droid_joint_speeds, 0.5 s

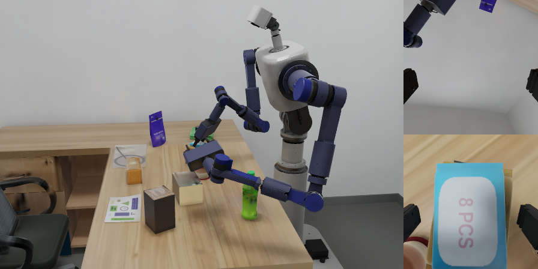R joints -79 96 57 -130 -39 109 49, 352 -244 130, 40 -31 -86, -61 -79 0, 74. L joints 59 73 -67 -96 -111 55 -119, 400 142 274, 16 -98 10, 94 12 -31, 81. Camera 562 1773 913, -10 -93 -34, -99 11 0

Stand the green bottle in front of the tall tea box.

[0.05, 0.04, -0.03, -0.09, -0.06, 0.14, -0.09, 0.09, 0.00, 0.00, 0.00, 0.00, 0.00, 0.00, 0.00, 0.00]
